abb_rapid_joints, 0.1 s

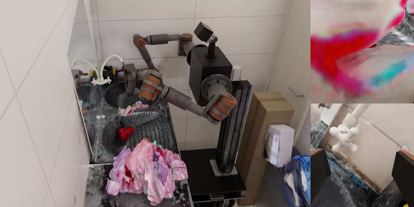R joints 0 85 -86 -113 -12 115 139, 545 -391 89, 95 31 4, 23 -79 57, 61. L joints -29 89 37 -83 -118 48 -29, 484 19 53, 18 -19 -97, -79 -62 -2, 35. Camera 454 1498 1103, -9 -82 -56, -99 10 0
T_ROB_R: MoveAbsJ [0.2,85.1,-86.3,-113.3,-11.6,114.8,139.2], vmax, fine, tool0;
T_ROB_R: g_MoveTo 60.9;
T_ROB_L: MoveAbsJ [-28.8,89.3,36.7,-83.3,-118.1,47.9,-28.9], vmax, fine, tool0;
T_ROB_L: g_MoveTo 34.8;

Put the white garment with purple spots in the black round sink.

T_ROB_R: g_MoveTo 61.0;
T_ROB_L: MoveAbsJ [-30.7,97.2,36.1,-80.4,-114.5,45.4,-30.1], vmax, fine, tool0;
T_ROB_L: g_MoveTo 0.0;
